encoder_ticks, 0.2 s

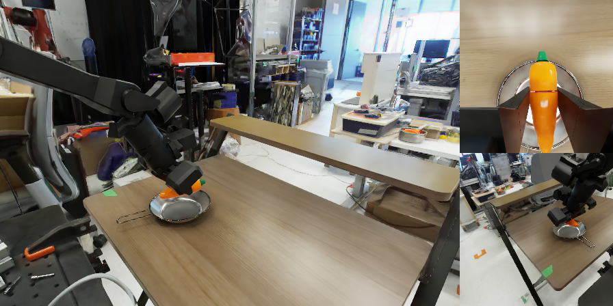R joints 17 137 110 -36 10 16, 551 141 57, 49 -4 -87, -3 -100 2, 30. Camera 290 -321 349, 60 70 -37, 76 -65 0
2246,3604,3305,1638,2165,2234,30

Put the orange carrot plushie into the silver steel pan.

2244,3605,3301,1642,2160,2232,28
